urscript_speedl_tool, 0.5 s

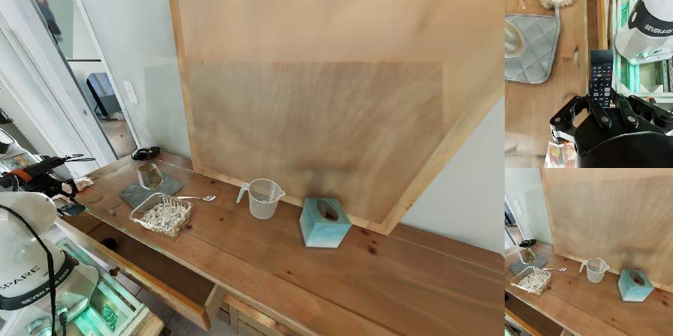R -663 499 405, 41 91 -10, -40 8 -91, 42. Camera 536, 3 57 82, 100 -5 0

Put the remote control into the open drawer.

speedl(in_tool([-0.011, 0.008, 0.031, 0.04, -0.01, 0.01]), a=5)
rq_move(251)
